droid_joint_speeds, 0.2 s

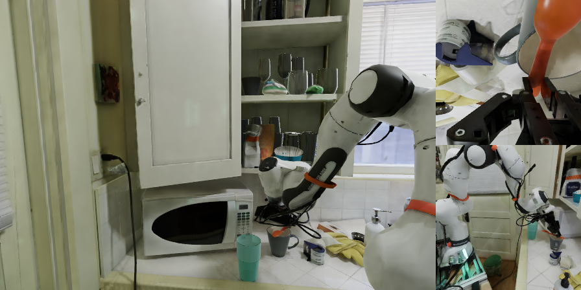R joints -58 25 39 -120 -76 141 108, 580 -288 134, 19 -53 -83, 95 32 2, 19. Camera -71 447 573, 85 -52 -11, -52 -85 -1

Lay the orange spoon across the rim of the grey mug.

[0.04, 0.04, -0.01, 0.06, 0.00, 0.00, -0.06, 1.00]
